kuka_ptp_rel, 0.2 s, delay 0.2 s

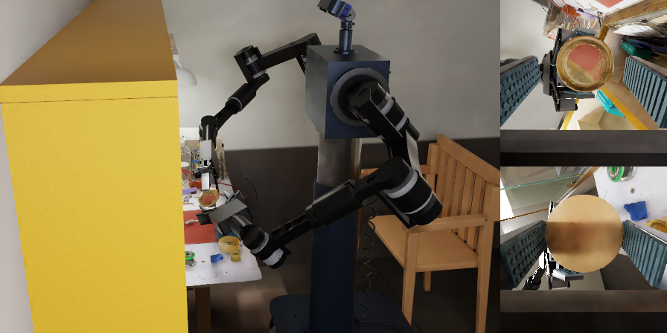R joints -28 62 -78 140 32 19, 426 108 162, 5 91 -41, -25 -39 -89, 66. L joints 43 19 -94 -5 -53 112, 412 150 162, 23 -96 -13, 89 26 -38, 75. Camera 479 1775 866, -10 -93 -34, -99 11 0

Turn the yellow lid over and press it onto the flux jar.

R: PTP_REL {A1 0.94, A2 0.67, A3 -0.01, A4 -4.52, A5 0.69, A6 -0.98}
R: GRIP(61.1)
L: PTP_REL {A1 -2.61, A2 -3.36, A3 -2.88, A4 6.44, A5 1.77, A6 -0.33}
L: GRIP(71.2)
